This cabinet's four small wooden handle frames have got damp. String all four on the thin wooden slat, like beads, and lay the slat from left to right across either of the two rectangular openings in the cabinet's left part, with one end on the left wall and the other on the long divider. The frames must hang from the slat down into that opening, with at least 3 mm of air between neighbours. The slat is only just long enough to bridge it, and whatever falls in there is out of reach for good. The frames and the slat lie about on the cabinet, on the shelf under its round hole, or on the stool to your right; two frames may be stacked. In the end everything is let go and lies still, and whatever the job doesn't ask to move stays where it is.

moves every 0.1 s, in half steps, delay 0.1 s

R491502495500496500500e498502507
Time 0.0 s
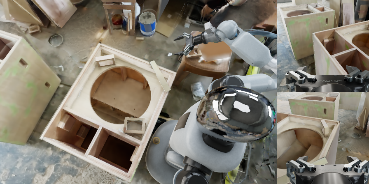C569 R545736413418557505507500600102e670702348 L448736212445557561574500567101e579697155

R464510478503486500500e490508529
R430518452507470502500e479516556
R400524422511456501500e465522583
R383528394517444502500e449520606
R380530368523432499500e434512621
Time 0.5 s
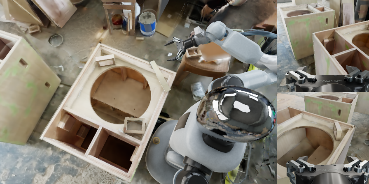C569 R530741403419558490483493598101e664704361 L448736212445557561574500567101e579697155

R393538353529424497500e416498631
R415542348535418495500e401480632
R447552355542414491500e393456626
R480558377548412489500e386432613
R515568408551416484500e387412595
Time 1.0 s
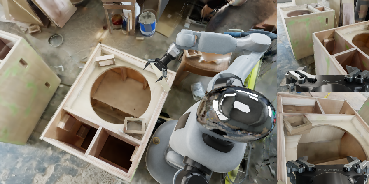C569 R509753368442571460424470557101e642698391 L448736212445557561574500567101e579697155

R543570452553422480500e393396572
R565566494555426476500e402384551
R574558530554434474500e413380530
R581542568555442473500e429374511
R575520583549456475500e447386495
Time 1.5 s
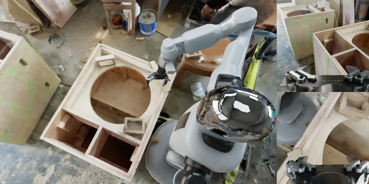C569 R521769364482595475404478484101e618673407 L448736212445557561574500567101e579697155

R563508578538468480500e463408486
R549500563529476484500e476432486
R530498540517486489500e487462490
R514498514506494495500e495484497
R504498505
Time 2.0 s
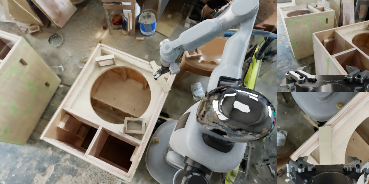C569 R534771379500600499409500459101e609654405 L448736212445557561574500567101e579697155

hold
hold
hold
hold
R501504502500500500460
R500508503500500500460
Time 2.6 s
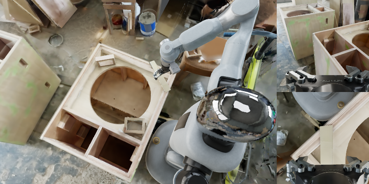C569 R534771380500600500409500459093e609654405 L448736212445557561574500567101e579697155

R500510503500500500464
R500510503500500500483
R498510504502500499494
R498510504
R497510505
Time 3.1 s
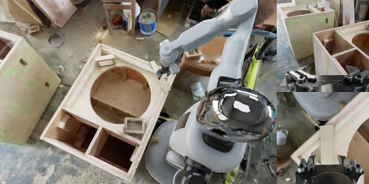C569 R534773380500600500409500458056e608654405 L448736212445557561574500567101e579697155

R498508504
R498508504
R497510503
R497510503
R500508503
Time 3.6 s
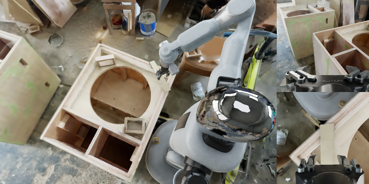C569 R534775381500600500409500458056e606654405 L448736212445557561574500567101e579697155

R500508503
R498510501
R498512501
R498510501
R500510503
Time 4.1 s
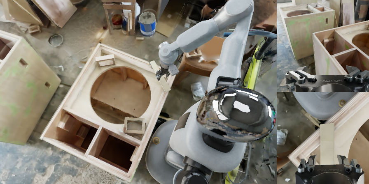C569 R534777381500600500409500458056e605654406 L448736212445557561574500567101e579697155

R498510501
R498510501
R498508501
R498508504
R497510503
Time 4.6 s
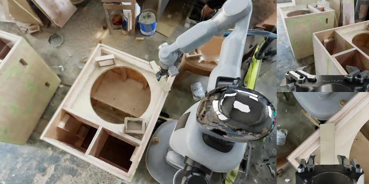C569 R534780381500600500409500458056e603654406 L448736212445557561574500567101e579697155

R498510501
R498508501
R498504501
hold
hold
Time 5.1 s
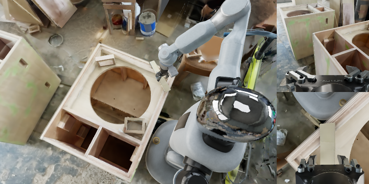C569 R534781381500600500409500458056e602654406 L448736212445557561574500567101e579697155

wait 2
R498502501500498500460
R498502501500498500460
R497474500499500498460
R500448500499500498462
R479424484488502502462
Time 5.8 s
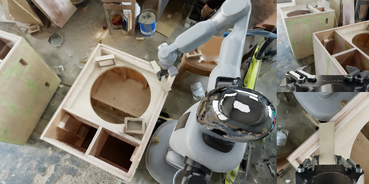C569 R534778381502600500409501458039e602654406 L448736212445557561574500567101e579697155

R466418461477504501462
R446424456472506500490
R440436451467508498490
R441446447465508498490
R441448447465508498490
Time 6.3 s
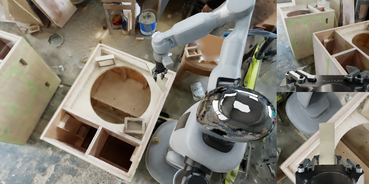C569 R524760368503597474407493464039e601649404 L448736212445557561574500567101e579697155

R443446446463508496490
R444446447463508496490
R443448446465508498490
R443448446465508498490
R445448445463506496490
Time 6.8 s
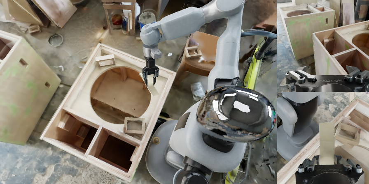C569 R509744350502580440404485476039e588647405 L448736212445557561574500567101e579697155

R445450445463506496490
R443450443463508496490
R445448442463508496490
R446448443462508498490
R446448443462508498490
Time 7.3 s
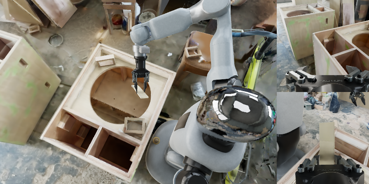C569 R496731336500558418402482488039e577650405 L448736212445557561574500567101e579697155

R446450443463508496490
R446448441463506496490e458544509
R448448439462506498490e461552509
R445448439461508496490
R445448439463508496490
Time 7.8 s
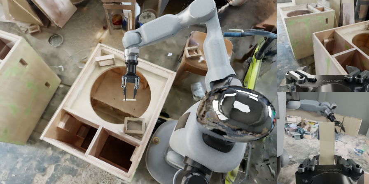C569 R482717321495527404401484501039e566659406 L448736212445557561574500567101e579697155

R446448441463508496490
R458458452470506498490e470550504
R470470463476504499490e478552505
R483480483487502500490
R493494495
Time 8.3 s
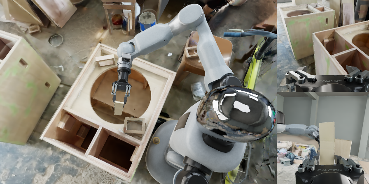C569 R472707309490501401401488510039e558668406 L448736212445557561574500567101e579697155

R497496500
hold
hold
L498500510501502502500e496502498
L493498536505508503500e481508492
L487496575513518507500e459518484
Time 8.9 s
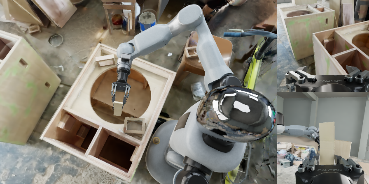C569 R471706308490500401401488510039e557669406 L447736215446556563575500566101e575698154

L484490614519526510500e437524479
L484484639523532515500e420526478
L493474663527538517500e403524479
L510468677528542516500e387520481
L526460680530542514500e375510486
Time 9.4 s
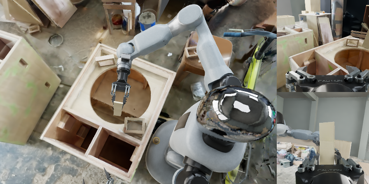C569 R471706308490500401401488510039e557669406 L444731247459536584590500544101e558702150

L542454678530542514500e368498494
L557454668527542514500e364484500
L567458649524540511500e364466507
L572464627521538506500e369450516
L572474601515532506500e381436522
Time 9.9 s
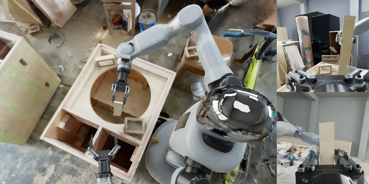C569 R471706308490500401401488510039e557669406 L457718289491508599599505509101e526699149

L562484576512526506500e396424528
L553492555508520504500e410416532
L539500535504514502500e430410534
L526500520503510503500e444410535
L513506507e460412533
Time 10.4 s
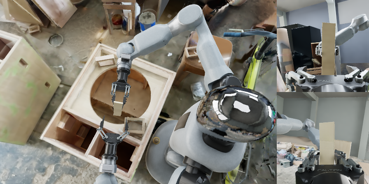C569 R471706308490500401401488510039e557669406 L471713305510498599599511490101e501678157

L503506497497500503500e474424529
L496504493e486436524
L496504493497498503500e491454518
L495504494e496472511
Le498488504
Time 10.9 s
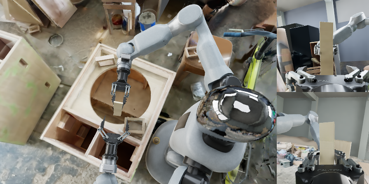C569 R471706308490500401401488510039e557669406 L470714304510500600599513491101e496663163

hold
hold
hold
hold
L504500520500500500464
L508500535500500500464
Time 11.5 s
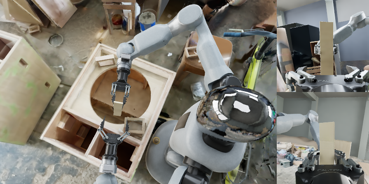C569 R471706308490500401401488510039e557669406 L470714305509500600599512491093e495663164

L510498528500502500473e490532498
L506498523500502500491e494536492
L501496523
L503498523
L504500515e494518499
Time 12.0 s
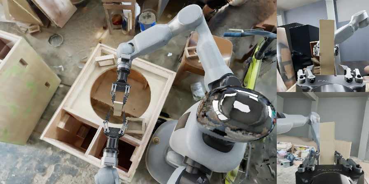C569 R471706308490500401401488510039e557669406 L471714312510500600599512490066e491666165

L503500510e499528493
L500498510
L502498512
L502500512
L502500512e496516498
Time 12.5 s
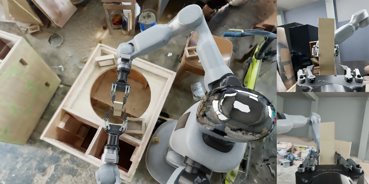C569 R471706308490500401401488510039e557669406 L472714315510500600599512490066e489668166

L502500512e499522496
L498496507
L500498503500498500460
L500500500500498500460
L500500500500500500460
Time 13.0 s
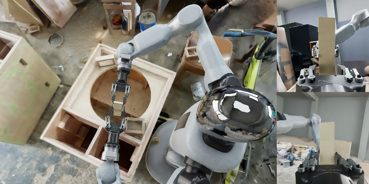C569 R472706308490500400401488510039e557669406 L472714316509500600599512491039e489670166

L500500500500500500463
L500500500500500500463
L500500500500500500463
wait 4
R500500500499500498516
R500500500499500498516
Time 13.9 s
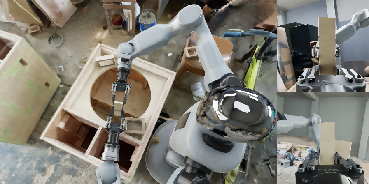C569 R472706308490500400401488510039e557669406 L472714316509500600599512491039e489670166

R500500500500500500514
R500504500500500500505
hold
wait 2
R506502523 L499500483
R509504546503498503500 L498500468
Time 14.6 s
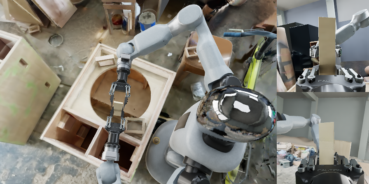C569 R472706309491500400401488509053e557669406 L472714315510500599599512490039e491671165

R512522540513494510500 L483508460493500501490
R517538515522488518500e498508501 L474518462486500501490
R523540497526482520500e493508498 L460522473480498504490
R522536495524482519500 L460528486474498503490
R522538495526482520500 L460526492473500504490
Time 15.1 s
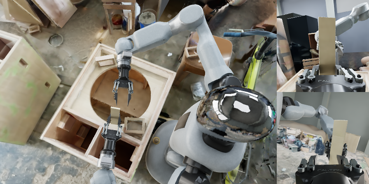C569 R477715314501517402404474495053e558670407 L466719308510516598599511488039e497675160

R523540497526482520500 L461526493473500504490
R525538495526482520500e496500498 L460526492473500504490
R526542494526480520500e498506501 L461526493473500504490
R525536493524482519500 L460526492472500507490
R525540493524482519500 L463526489471500506490
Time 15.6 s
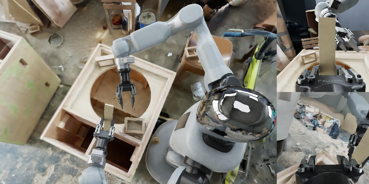C569 R483726313511542410412462472053e556668406 L458727306510541591598511484039e493667164

R525538493526480520500 L466526487473500504490
R523540494526480520500 L469524487473500504490
R522538495526480520500e497504500 L472524482473500504490
R522540495525480518500e498510501 L475520479473502504490
R519536492524480519488 L477522475473500504490
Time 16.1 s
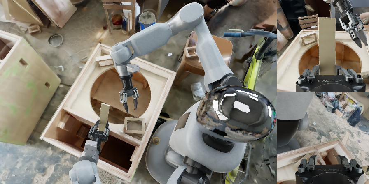C569 R487736313515563424425457449053e555665405 L452734302509561579598510481039e489657170

R518540493525480518488 L480522472471500506490
R515538493526480520491 L486522467471500506490
R512538496525480521500e489504496 L488522466473500504490
R512536496524480519500e487508497 L494522461473500504490
R511538494524480519500 L497520458471502506490
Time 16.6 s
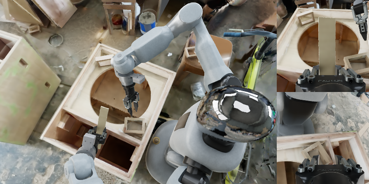C569 R490748313513583446445460426042e552664403 L448741293507581559597508478039e488646177

R509540492525480518500 L503518456473502504490
R509540495525478518500 L506518454471500503490
R506538498525478518500 L509518451471500503490
R504538499525480518500 L512516449470502504490
R503540497525480521500 L514518445471502503490e517442540
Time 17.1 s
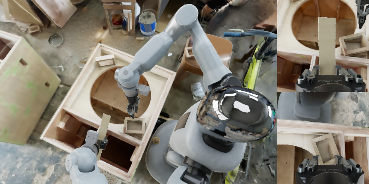C569 R490758313504595468466471410042e546663400 L450746280504593536597505475039e490637184

R506540498525478518500 L515516446473502504490e519436549
R509540498524478517500 L514516445473500504490
R506536501523482515500 L514516450474500503490
R507526499516488510500 L508512465481500502490e515454550
R509524498512490508500 L507508474486500501490e517450556
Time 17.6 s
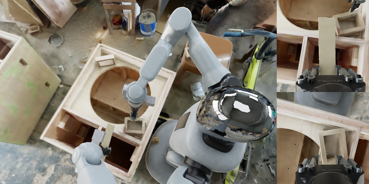C569 R489766313493599486483485402042e539662395 L453749269502599516596502474039e493626193

R505524503513490510500 L504506471487500503490
R508522501512490508500 L505506475488500502490
R507518499509492505500 L504506479490500503490e514470543
R506514501508494504500 L501504486491500502490e515466550
R506512501505496503500 L501502486493500501490
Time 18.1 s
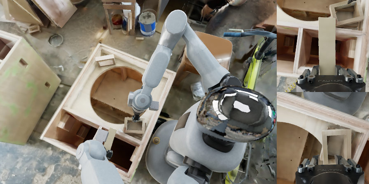C569 R489771314486599496492495400042e535662392 L455751263501600505596501473039e496617204

R506510501505496503500 L500502487496500501490
R504510502505496503500 L500502487496500501490e511482532
R503510500505494503500 L501502489494500502490e513476541
R504512502507496502500 L500502487494498502490
R506510501 L501502492
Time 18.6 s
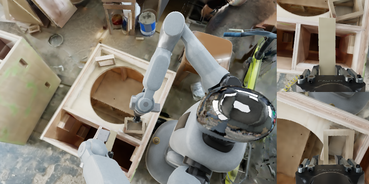C569 R489773314483599500496499400042e533662390 L456752261500600501596500473039e498613211

R506506501 L499500496e504492517
R503502503 Le504492517
L496498498
hold
hold
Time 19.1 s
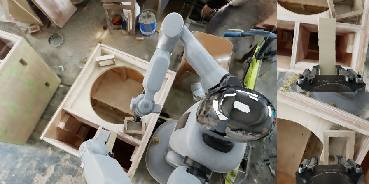C569 R489774314483599500496500400042e531662389 L456752260500600500596500473039e499612213

R501506502
R500508503
R498510501
R497508500
R497508500
R497510500
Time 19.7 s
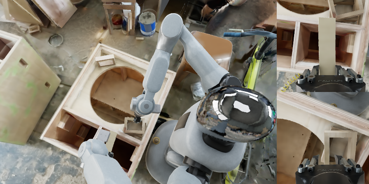C569 R490776314483599501496500400042e531663389 L456752260500600500596500473039e499612213

R498512501502500499500
R498508501
R497508500
R498510501
R498512501
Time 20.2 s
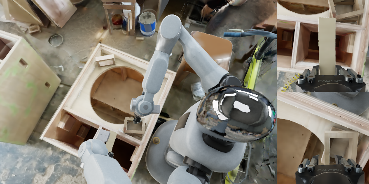C569 R489778314484599501497501400042e530665389 L456752260500600500596500473039e499612213

R497508500
R497508500
R499510498
R499510498
R499508498
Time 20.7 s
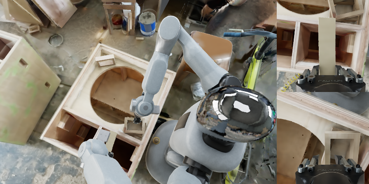C569 R489780314484599501496501400042e529666389 L456752260500600500596500473039e499612213

R497508500
R497510500
R499512498
R499508498
R500508500
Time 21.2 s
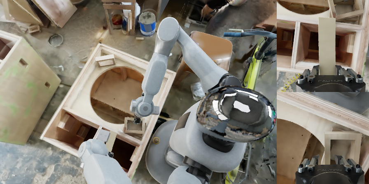C569 R489782314484599501497501400042e529667388 L456752260500600500596500473039e499612213

R497510500
R497512500
R497508500
R500508500
R499510498
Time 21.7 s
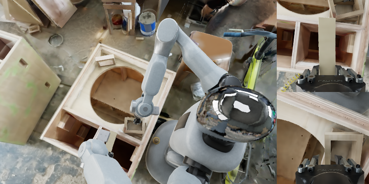C569 R489784314484599501496501400042e528668388 L456752260500600500596500473039e499612213

R499512498
R497508500
R498504501
hold
hold
